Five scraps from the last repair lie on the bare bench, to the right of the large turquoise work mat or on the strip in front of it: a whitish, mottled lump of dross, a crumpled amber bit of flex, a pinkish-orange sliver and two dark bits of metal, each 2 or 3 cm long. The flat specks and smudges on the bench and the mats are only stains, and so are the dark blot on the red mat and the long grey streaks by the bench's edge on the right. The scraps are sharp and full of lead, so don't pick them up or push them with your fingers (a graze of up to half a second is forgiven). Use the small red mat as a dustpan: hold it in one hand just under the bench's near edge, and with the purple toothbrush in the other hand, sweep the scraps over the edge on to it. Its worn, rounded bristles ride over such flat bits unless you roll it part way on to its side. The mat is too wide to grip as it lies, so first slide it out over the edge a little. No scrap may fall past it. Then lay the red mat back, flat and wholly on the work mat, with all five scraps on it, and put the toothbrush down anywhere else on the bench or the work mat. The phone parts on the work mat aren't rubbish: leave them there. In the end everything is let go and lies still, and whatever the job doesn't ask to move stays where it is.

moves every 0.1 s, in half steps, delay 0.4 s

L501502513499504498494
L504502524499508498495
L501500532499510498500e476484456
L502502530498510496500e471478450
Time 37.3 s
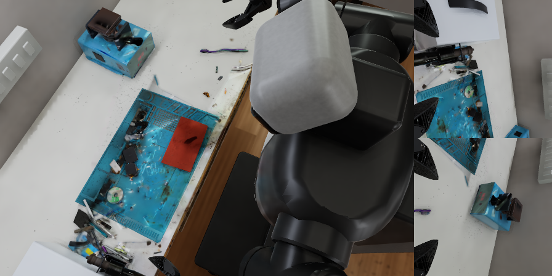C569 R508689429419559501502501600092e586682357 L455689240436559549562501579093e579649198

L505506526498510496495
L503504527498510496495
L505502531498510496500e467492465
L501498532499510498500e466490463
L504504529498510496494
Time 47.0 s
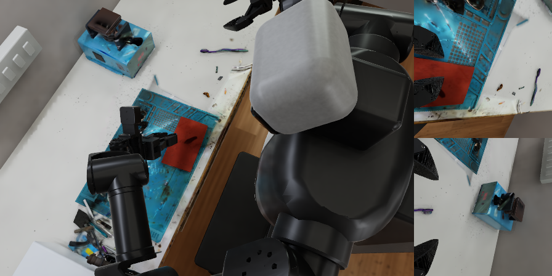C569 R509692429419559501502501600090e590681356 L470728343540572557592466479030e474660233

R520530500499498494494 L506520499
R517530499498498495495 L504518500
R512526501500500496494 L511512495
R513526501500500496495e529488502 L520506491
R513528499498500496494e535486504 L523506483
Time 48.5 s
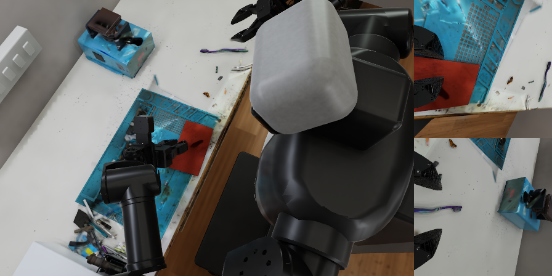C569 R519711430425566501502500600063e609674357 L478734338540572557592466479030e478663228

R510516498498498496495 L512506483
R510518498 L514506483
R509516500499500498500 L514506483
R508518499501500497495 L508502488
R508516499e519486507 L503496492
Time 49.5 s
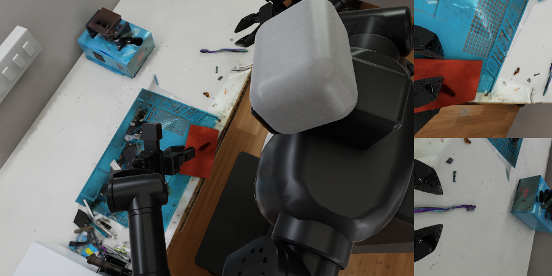C569 R524719431428569501501499600049e615671357 L484733333540572557591465479030e480664222

R505512498e513490505 L497492499
R505512498499500498500e515488509 L497492499
R508512499 L495494498
R504510498499500498493 L495494498
R504510500499500498493 L497494497
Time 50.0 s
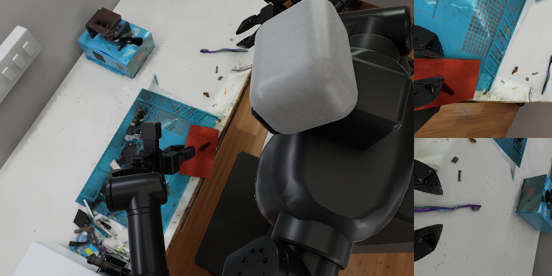C569 R525722431429570501501500600048e616670358 L484732333540572557591465479030e480664222

R504508500499500498495 L497494497
R504508500 L495494498
R504510500 L495494498
R506512499e511490506 L496492500
R506510499e512488508 L497494497e506504499
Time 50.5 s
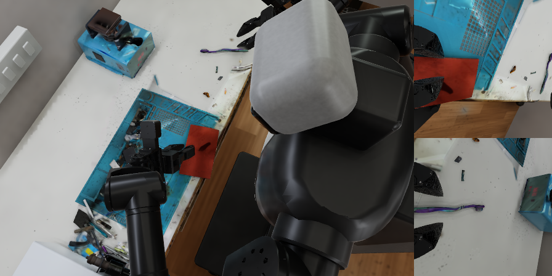C569 R526724431430571501501500600043e618668359 L484730333540572557591465479030e479663222

R505506498 L497496497e506506499
L503500501
hold
hold
hold
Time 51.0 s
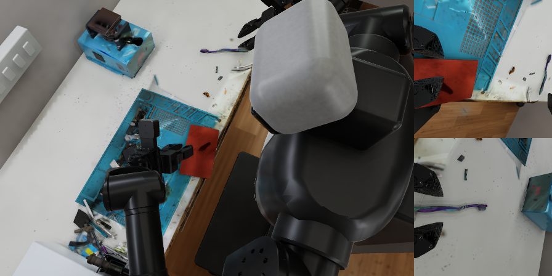C569 R528726431430571501501500600042e619667360 L483729333540572557592466479030e479663222

hold
R493508499 L507494490503492492500
R487516499 L512488483509484485500
R483520501502498499500 L512490477510480482500
R481520502 L511490475509480481500
R483520501 L512490477509480481500
R483520501 L509490476510478482500
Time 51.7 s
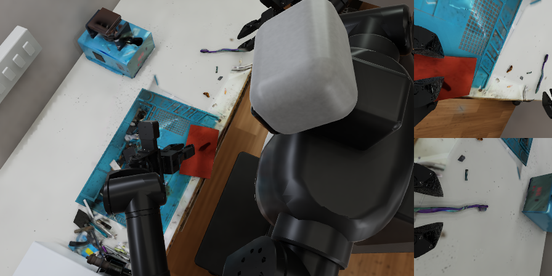C569 R527727431430572501501500600042e619667360 L484727333541569560591462482030e482664220

R483520501 L512490477509478481500
R483520501 L513490475509480481500
R485518500 L511490475509480481500
R486516502 L511494475507480481500
R490508502500500500460 L513496475509480481500
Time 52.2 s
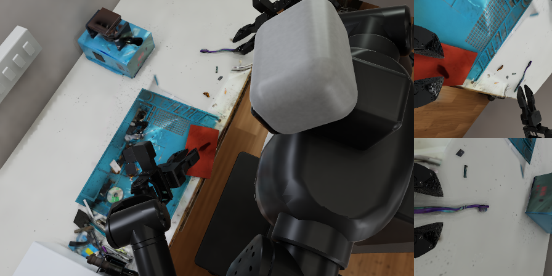C569 R523732431430572501500500600042e616669362 L488724328540556573585448494030e492667208

R496502502500500500460 L515494474509478481500
R498500501500500500468 L516498473509478481500
R500500500500500500487 L515498474509480481500e559498469
R501500502500500500490e506494508 L516502473508480479500
R501500502500500500490e506494508 L514498478511478480500
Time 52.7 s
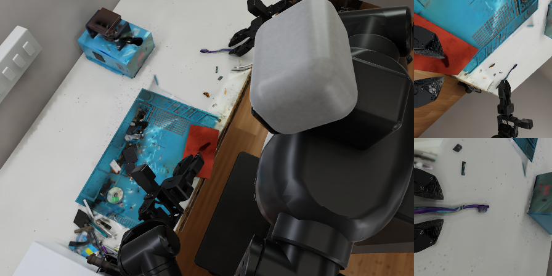C569 R520736431430572500500500600022e614670363 L491721323534542584575434503030e503667198

R502490499499500498490 L518502477511480480500
R499480498 L517506475508480479500
R497470503505492502490 L515508476508480479500
R496470506509484505490 L515508476509480481500
R496480506513476505490 L517510475509480481500
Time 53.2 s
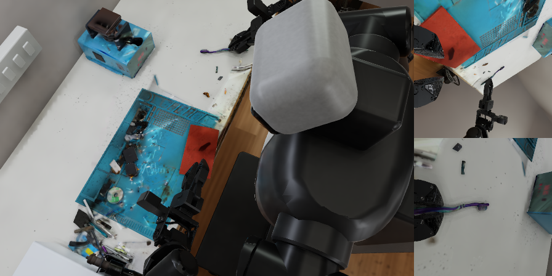C569 R520736431431572500500500600010e614669364 L495720317523528593561421509030e517666191

R496490506516472506490 L518510477509480481500
R495496504516470506490 L516512477507482481505
R495500504516470506490 L514512478507482481505
R494500507518470505490 L512512477509482481505
R494500507516470506490 L516512477509482481500
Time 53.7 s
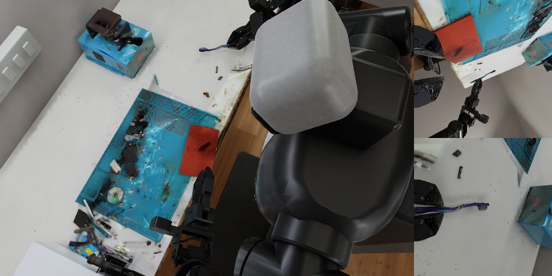C569 R518729431428570496486492599010e616667367 L498721311510517598544411511030e530664187

R494498505516470506490 L514516478507480481500
R493500508516472506490 L513516481509480481500
R494500507509482505490 L508512488506488489500
R497500508508484503490 L505514491504490489500
R494498505511480504490 L505512491506488489500
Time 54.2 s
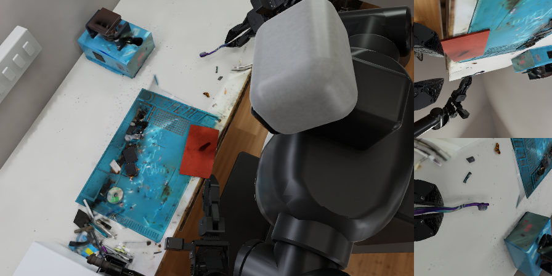C569 R517729432427567485459475588010e614664375 L502723306496508600527404509035e540662187

R493496508511482504490 L507516492505488487500
R494496505509484505490 L505516496504490489500e528506518
R494498505509484505490 L503516497505490491500e524508520
R494498507509484505490 L499516498503490492500
R494496507508486503490 L502514499503492492500
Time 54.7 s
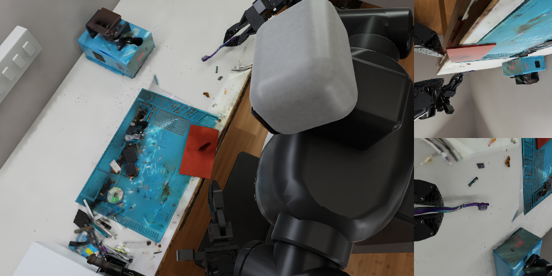C569 R515729432428566477444465575010e610662383 L504727303485504599515401506035e547663189

R494496507506490504490 L501510502504494494500
R494496507506490504490 L501512502502496495500
R496498506506490504490 L497510503
R494494507506490504490 L497508503503496497500
R496496506505492502490 L497506503503496497500
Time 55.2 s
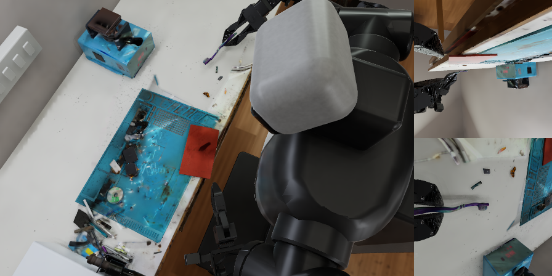C569 R514729432430566472435458563010e604661389 L504730302478502598508400503035e552664193

R494494507505492502490 L497508503501496497500
R496496506503496503490 L496504502
R496496506503496503490 L497504503501498497500
R497496503503492503490 L497506503503496497500
R494494507506490504490 L497506503
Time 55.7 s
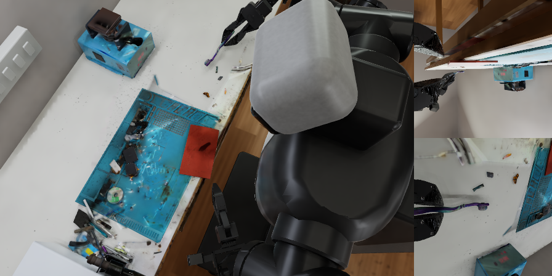C569 R514729433432566469430453554010e599660393 L504733302475501597504400502035e553666195

R495494509506492504490 L499508503503496497500
R495494509503492503490 L497506503
R494494507505492502490 L498508505503496497500
R495494509505494502490 L497506503
R496492506 L499502503
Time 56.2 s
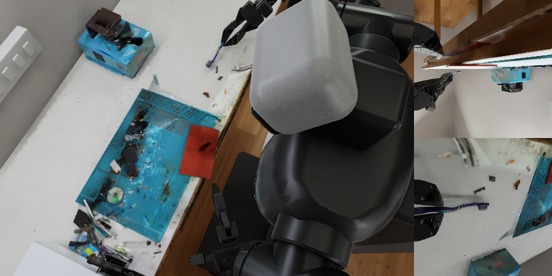C569 R513729433433566466427450546010e595659396 L504734302473501596502400501035e553667196

R496494506 L496500502
R498494505 L496498502
R498494505
R498494505
R499496503
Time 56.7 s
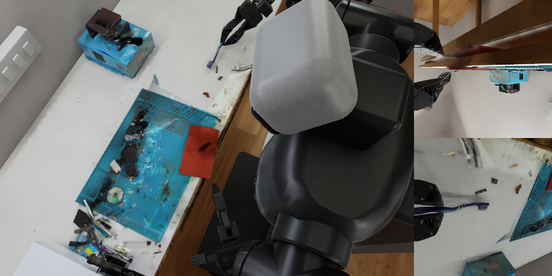C569 R513729433435567464425448541010e590658398 L504736303471500596500400500035e554668198

hold
hold
hold
hold
hold
L496500511
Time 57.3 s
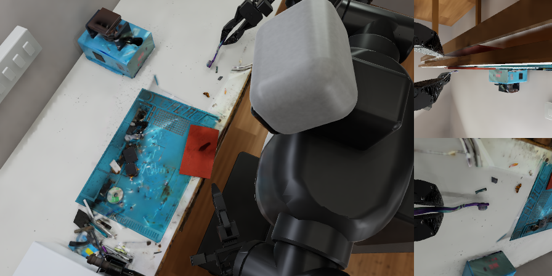C569 R513729433434566464425448541010e590657399 L504736303471500596500400500035e553668198

L493500523
L491498528
L493498529
L493498527
L493498527
L494498525
L495500524
L500502515499500498464
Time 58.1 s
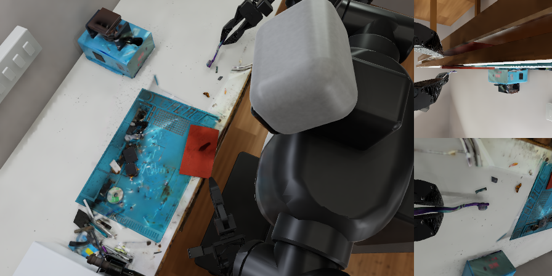C569 R513728434434566464425448541010e590657399 L502735308470500595500400500035e553670201

L501502506499500498464
L503500501500500500475
L502500499500500500494
hold
hold
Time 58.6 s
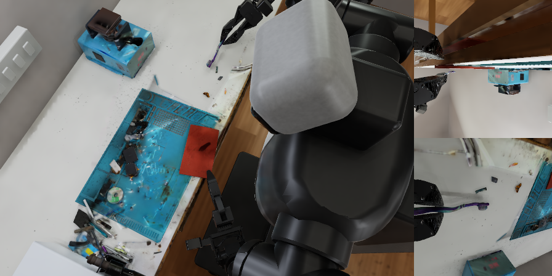C569 R513728434434566464425448541010e590657399 L500735313470500595500400500015e552672204

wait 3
L510492502500502500496
L517482503
L518482501500504500496
L521492504500506500496
L526498508500508500496
L529500511500508500496
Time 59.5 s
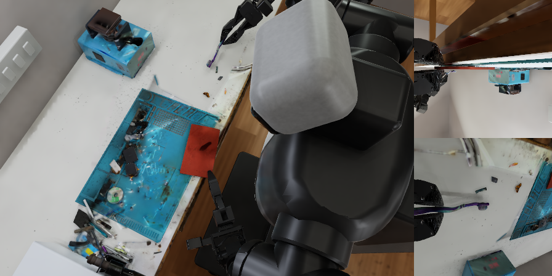C569 R513728434434566464425448541010e590657399 L501734314471500596500400500005e553671203

L524500509500506500496
L526500508500506500496
L528498509500508500496
L531498510500508500496
L524500509501506502496
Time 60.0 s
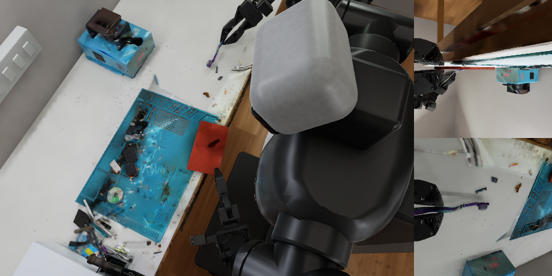C569 R513728434434566464425448541010e590657399 L507733315476500597500400500005e554670202

L526500508500506500496
L526500510500506500496
L529500511500508500496
L526500510502506499496
L524500509500506500496
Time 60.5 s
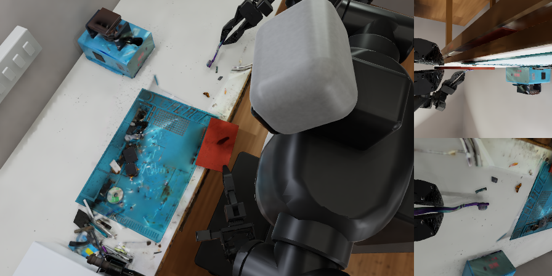C569 R513728434434566464425448541010e590657399 L514733318481500598500400500005e554670202

L523500512500506500496
L525498513501506502496
L523498512501506502496
L523500512
L524502514502504499496
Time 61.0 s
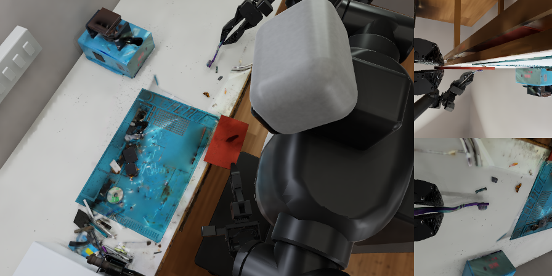C569 R513728434434566464425448541010e590657399 L520733320486500599500400500005e554670202

L527500516
L522500514500504500496
L521500517
L521502517
L522502521500502500496e495506509
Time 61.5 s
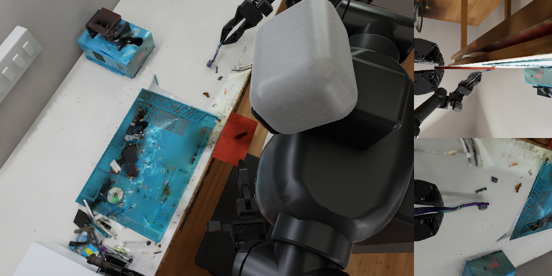C569 R513728434434566464425448541010e590657399 L527733323491500600500400500005e555670204

L521504517e492506506
L517504519
L512506523
L510504528
L509504525
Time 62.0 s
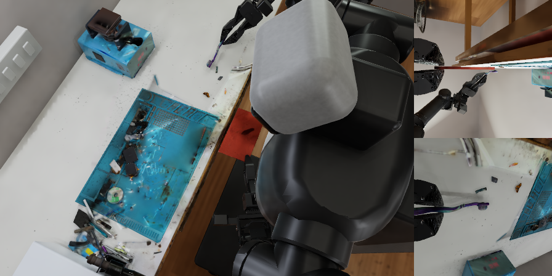C569 R513728434434566464425448541010e590657399 L532734327492500600500400500005e556671206

L509506525
L510506526e488512517
L510506528e486514517
L512504523
L509506525
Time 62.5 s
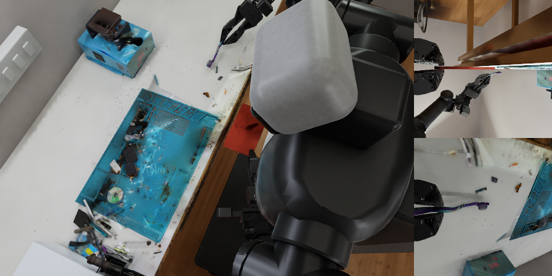C569 R513728434434566464425448541010e590657399 L536735332493501600500400501005e556673209

L509506529
L510506528
L509504525e485512515
L509504525e481512515
L514506527
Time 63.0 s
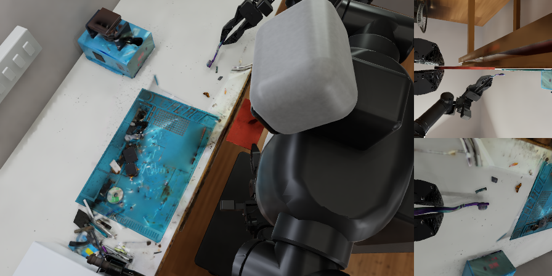C569 R513728434434566464425448541010e590657399 L538737338493501600500400501005e555675214

L512508527
L508504527
L507504525
L510504526e483510521
L510504526e480512520
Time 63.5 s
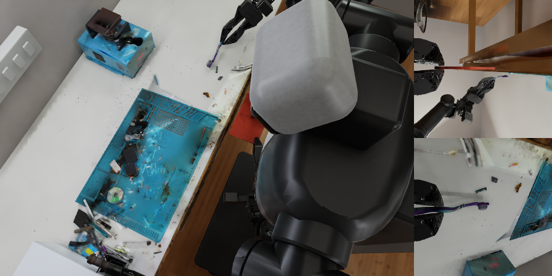C569 R513728434434566464425448541010e590657399 L541738345493501600500400501005e554677218

L515504524
L510506522
L507504521
L506502519
L506502517e481508515
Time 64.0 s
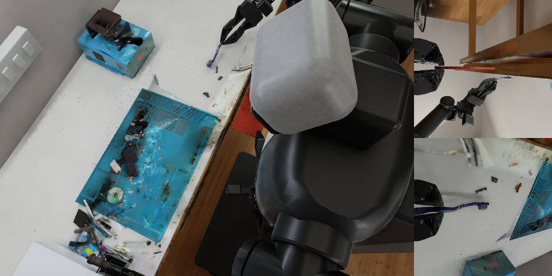C569 R513728434434566464425448541010e590657399 L544740351493500600500400500005e552679224

L503502516e477510512
L508504514
L506504508
L502500510
L502502510
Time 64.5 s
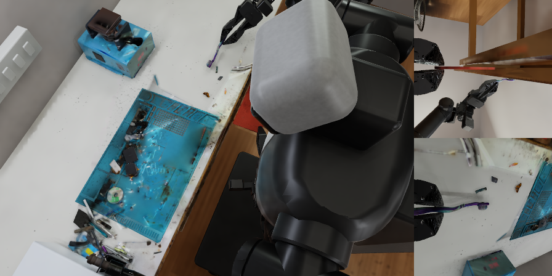C569 R513728434434566464425448541010e590657399 L545741356492500600499400500005e551680228

L503502512e481506511
L503500512e478506510
L508502507
L505504506
L501502508
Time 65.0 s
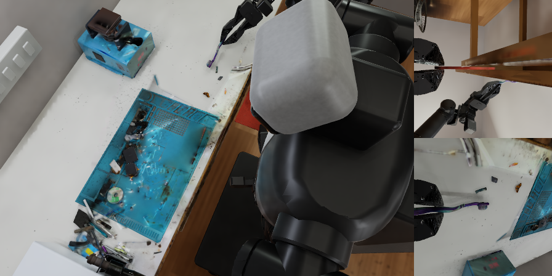C569 R513728434434566464425448541010e590657399 L546742358492501600499400501005e550681230

L500500511
L502502510
L502500510e483504512
L502500510e481506511
L506502508
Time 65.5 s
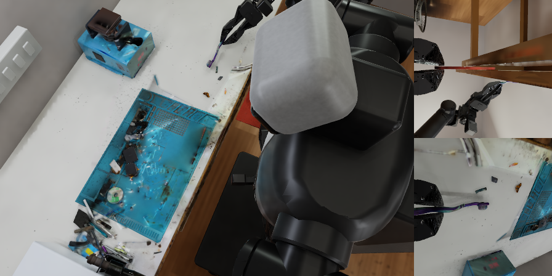C569 R513728434434566464425448541010e590657399 L548742360493501600499400501005e548682232

L502502504
L499498503
hold
hold
hold
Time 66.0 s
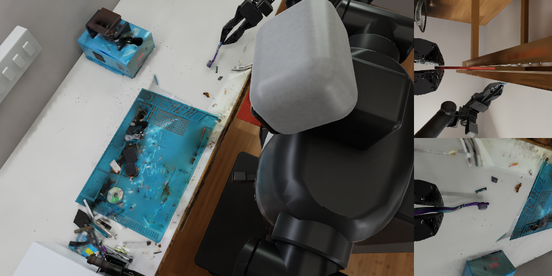C569 R513728434434566464425448541010e590657399 L549743362493501600500400501005e546683235

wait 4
R502506499 L491500504
R504514498 L482500508
R505518496 L478500510
R502518495 L479500507
R502518495498498501490e464494512 L482500508
R502518495e457490517 L484502507e476504506
R511510495 L485502505e474504505
R522504490 L493502503
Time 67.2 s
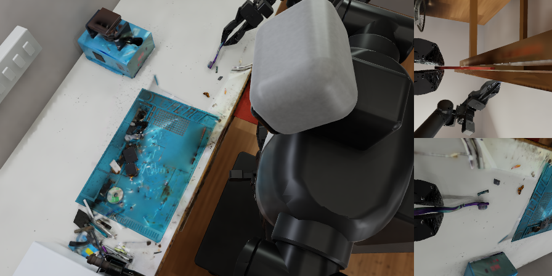C569 R513731434434566465425447541010e589657399 L546742363493500600500400500005e544683236

R529504487 L492504501
R528504485 L490502502
R527504486 L492504501
R527502486 L490504502
R527502486 L492504501
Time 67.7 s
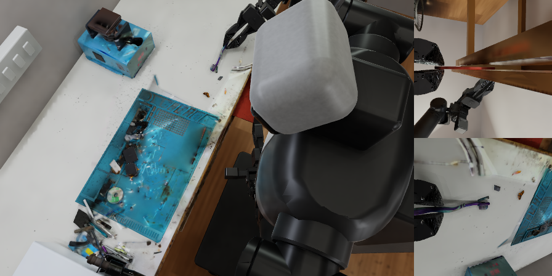C569 R516733432434566464425447541010e588657400 L542742365493500600500400500005e540684237

R527502486 L492502501
R525502487 L493500503e482502504
R525502487 L493502503e479502503
R525502487 L500502500
R527502486 L499504498
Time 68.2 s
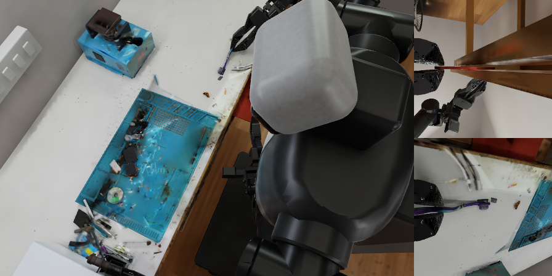C569 R523733429434566464425447540010e596658396 L540742366493500600500400500005e538684237

R527502486 L495504498
R526502484 L495504498
R526502484 L497504497
R526502484 L497504497
R525502487 L497504497
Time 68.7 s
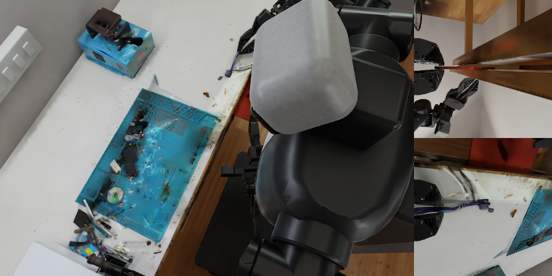C569 R529733426434566464425447540010e602657394 L539742367493500600500400500005e536684238

R525502487 L497504497
R525502487 L497504497e485502500
R526502484e524490494 Le484502503
R526502484e524488494 L504500500
R530504484
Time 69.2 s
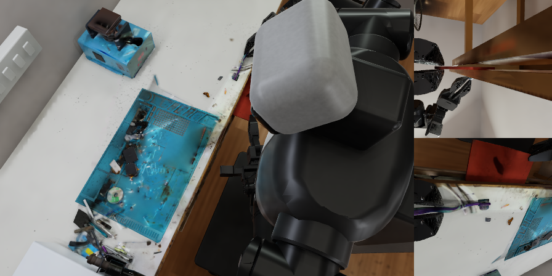C569 R535734423434566464425448540010e608657391 L538742367493500600500400500005e535684238

R517502490
R516502491
R517500490
R517502490
R514502492
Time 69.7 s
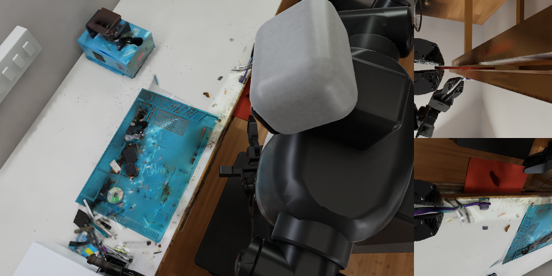C569 R541734420434566464425447541010e612655389 L538742367493500600500400500005e534684238

R515502489
R516500491 Le488500503
R512500492 Le486500502
R503496497 L504498500
R498492496
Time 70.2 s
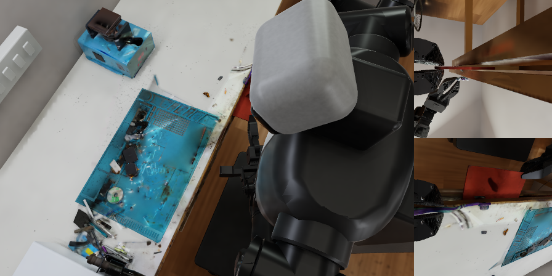C569 R545734418434566464425447540010e615655388 L538742367493500600500400500005e533684238

R497490499
R499492498e511486504
R497494499e509486505
R498496496
R497496497
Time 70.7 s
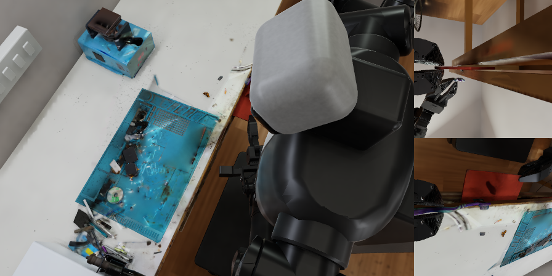C569 R546733417434566464425447540010e617654387 L538742367493500600500400500005e532684238

R496494500
R496494500
R496496500
R496496500
R494494501 Le488500503
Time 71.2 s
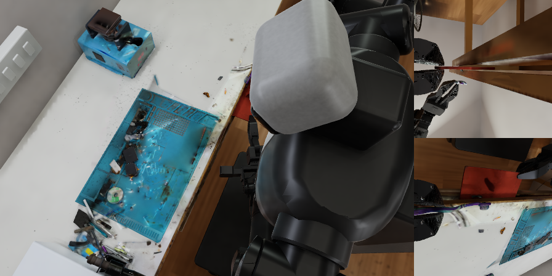C569 R545731418434566464425447541010e618652387 L538742367493500600500400500005e532684238

R494494501 Le486500504
R494494501 L504498500
R498496501
hold
hold
